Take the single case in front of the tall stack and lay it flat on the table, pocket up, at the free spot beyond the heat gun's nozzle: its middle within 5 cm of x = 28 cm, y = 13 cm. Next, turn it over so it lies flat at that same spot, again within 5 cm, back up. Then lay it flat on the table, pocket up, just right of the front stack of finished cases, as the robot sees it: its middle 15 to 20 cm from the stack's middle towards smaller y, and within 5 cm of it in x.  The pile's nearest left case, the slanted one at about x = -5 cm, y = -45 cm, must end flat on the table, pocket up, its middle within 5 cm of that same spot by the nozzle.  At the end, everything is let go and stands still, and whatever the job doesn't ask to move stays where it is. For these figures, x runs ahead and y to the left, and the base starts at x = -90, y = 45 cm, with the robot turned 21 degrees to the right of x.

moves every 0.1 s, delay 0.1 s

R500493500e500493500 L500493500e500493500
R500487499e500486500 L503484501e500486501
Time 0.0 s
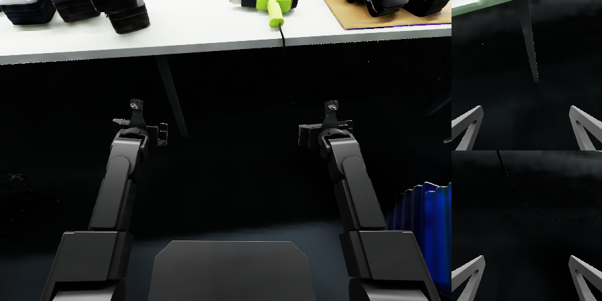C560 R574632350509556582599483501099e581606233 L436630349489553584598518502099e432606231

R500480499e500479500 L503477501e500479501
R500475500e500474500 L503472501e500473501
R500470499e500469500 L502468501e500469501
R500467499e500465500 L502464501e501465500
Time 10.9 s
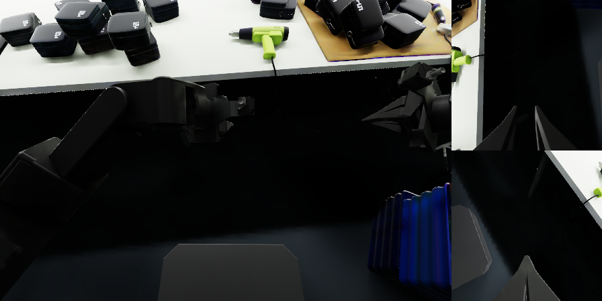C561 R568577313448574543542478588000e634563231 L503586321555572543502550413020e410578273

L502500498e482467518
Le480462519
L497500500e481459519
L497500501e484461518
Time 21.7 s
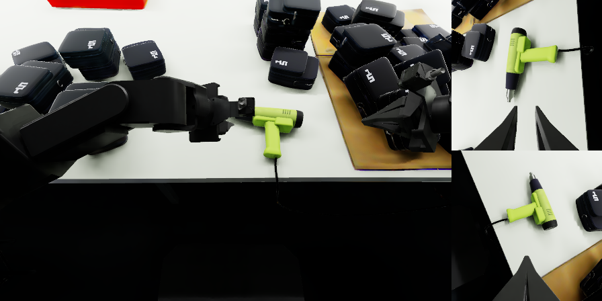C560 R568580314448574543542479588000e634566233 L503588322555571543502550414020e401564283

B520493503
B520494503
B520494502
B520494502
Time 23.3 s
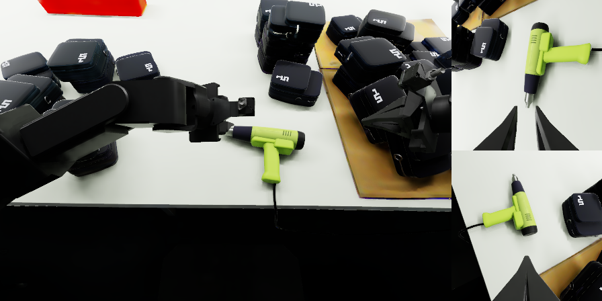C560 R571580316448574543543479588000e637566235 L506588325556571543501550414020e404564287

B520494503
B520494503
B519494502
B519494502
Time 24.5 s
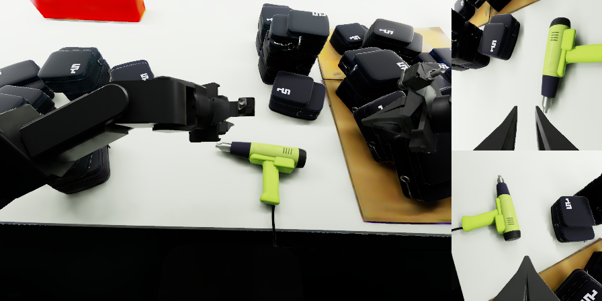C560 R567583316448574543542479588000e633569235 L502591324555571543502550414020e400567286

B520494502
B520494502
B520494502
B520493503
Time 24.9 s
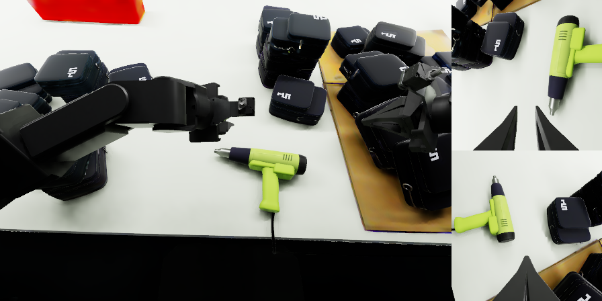C559 R568578315448574543542479588000e635564233 L503586323555571543502550414020e401562284

B520493503
B520493503
B520494502
B520494502
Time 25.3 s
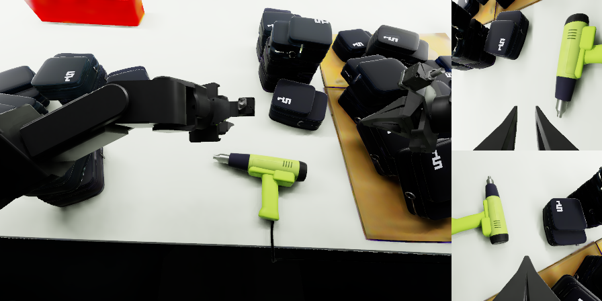C560 R568579312448574543542479588000e634565231 L503587321555571543502550414020e401563282

B519494502
B519494502
B519494502
B520494502
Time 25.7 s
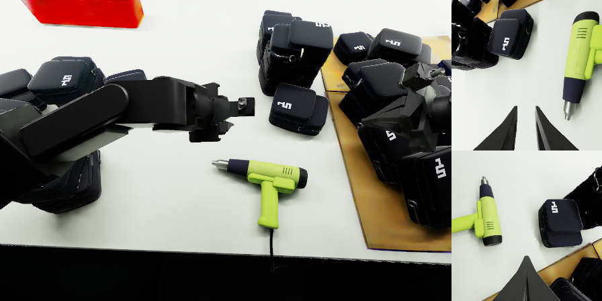C560 R568580312448574543542479588000e635566230 L503589320555571543502550414020e401564281

B520494503
B520493503
B520493502
B520493502
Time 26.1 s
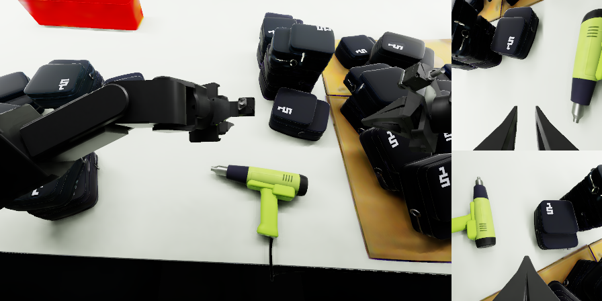C561 R569579313448574543543479588000e634566231 L504588321556571543501550414020e401563283

B520494502
B515495502
B510496501
B505497501
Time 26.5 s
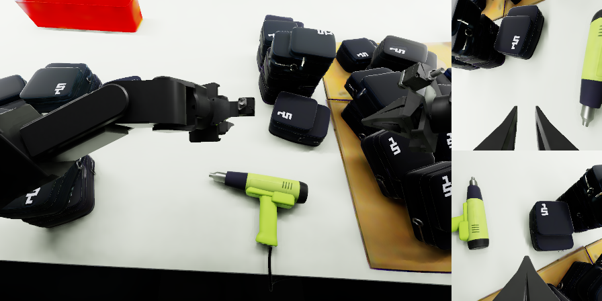C561 R571580312448574543542479588000e637566231 L506588320555571543502550414020e404564281

hold
hold
hold
R505509509500499494500 L508505511502503500500
R510518518501499489500 L517510522503506500500
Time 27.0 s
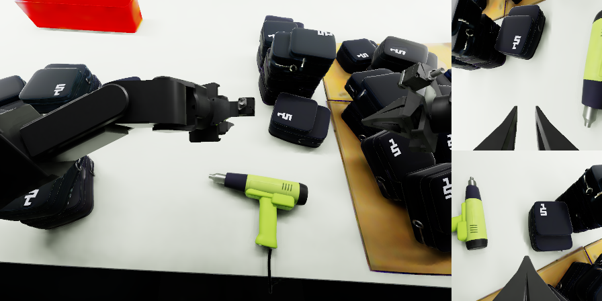C561 R570582311449574543541477589000e636568230 L506590318557571542501551414020e404566280

R510516521500500492500 L516512526502504501500
R510518521499501493500 L521511526502505500500
R510523523500500491500 L523513527503506500500
R506520519499500494500 L519512525502504500500
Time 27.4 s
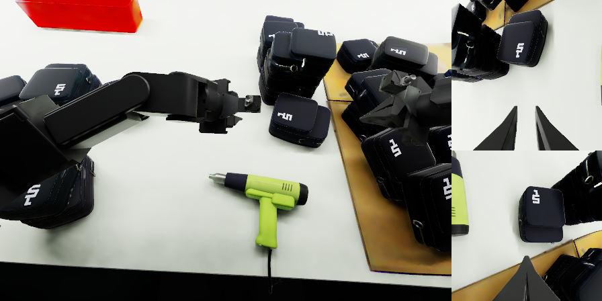C561 R575589317461581544535469589000e636568236 L511594327561569540494555416020e408565285

R507520520499500493500 L520511524502505500500
R510522523500499490500 L522513527503506501500
R506518521499500494500 L520511525502504501500
R506519520499501493500 L521511524502505500500
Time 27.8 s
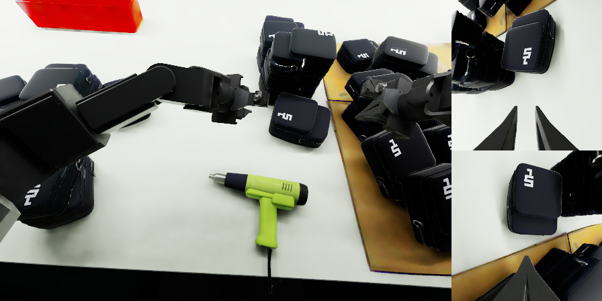C561 R579596325471585544529464589000e633570242 L518599336564566538487558420020e416564290

R509523522500500490500 L522514526503507500500
R504519519499499494500e492503517 L520513524502504501500
R505519519499500494500e492502517 L520512523502504501500
R509520520500500491500 L520512523502506501500
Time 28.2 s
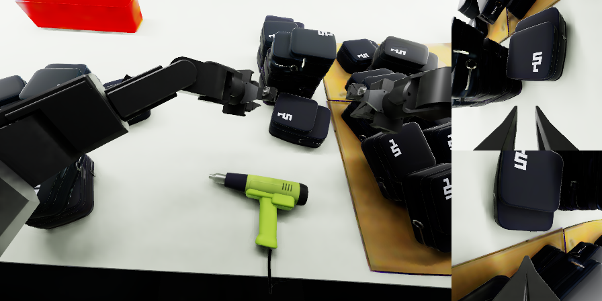C561 R583603332483588545523459588000e630571247 L525603344568564535481562424020e424562296

R505520518499500493500 L519512523502505501500
R499513510498500497500 L513506515
R497506504 L510507511500501501500
R497502502 L511507511501503501500
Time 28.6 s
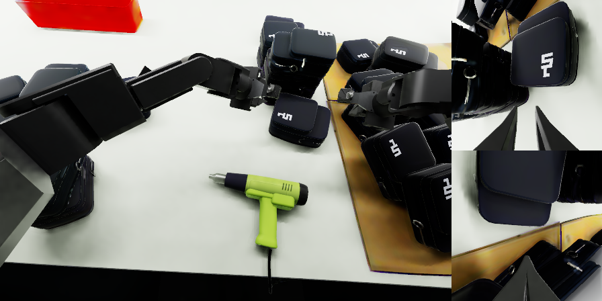C561 R586608337491589545519457588000e628572252 L530606351571563532477563426020e431560300

R496502502 L514505512502503501500
R496502502 L513503509
R496502502 L510503507501502501500
R496502501 L510503506
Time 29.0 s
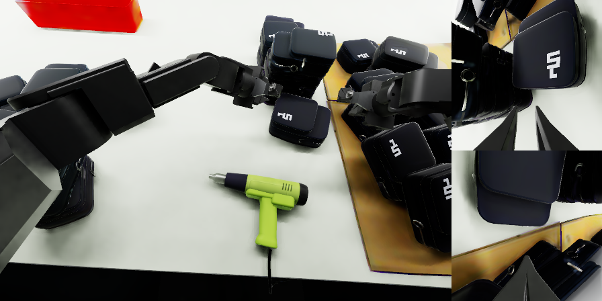C561 R586608338491589545519457588000e628572252 L533608355572563531474564428020e435559302

R498501501 L510502507501502501500
L511501506
L510502506501502500500
L508501504
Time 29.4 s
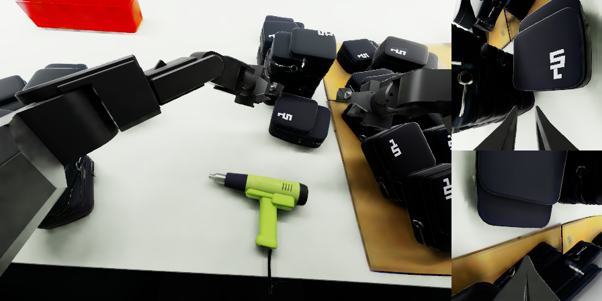C561 R586609338490589544519458589000e627573252 L535609357572562529473565429020e438558303

L506501502
L507499500
L507498500
L506498500
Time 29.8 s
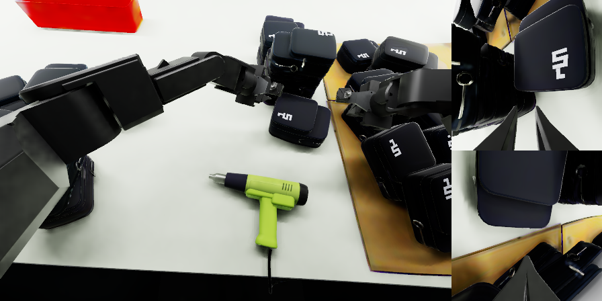C561 R586609338490589544519458589000e627573252 L535610358573562529472565429020e439557304

L502499500
hold
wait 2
R501518502499498500500 L500519499499498501500
R503538504498497500500 L500539499498496501500
